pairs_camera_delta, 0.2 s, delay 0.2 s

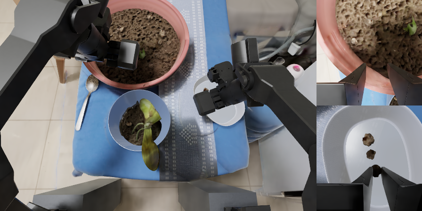R 184 -21 629, -11 11 99, 93 -33 14, 9. L -137 -123 525, 1 2 100, 99 17 -1, 29. Camera 632, 3 -28 -96

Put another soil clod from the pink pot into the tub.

R: position x=+1 y=+4 z=+8 rotation rx=+0.2 ry=+0.0 rz=+0.0 grip=+11 | L: position x=-2 y=-60 z=+40 rotation rx=+0.8 ry=+1.9 rz=+6.3 grip=+1
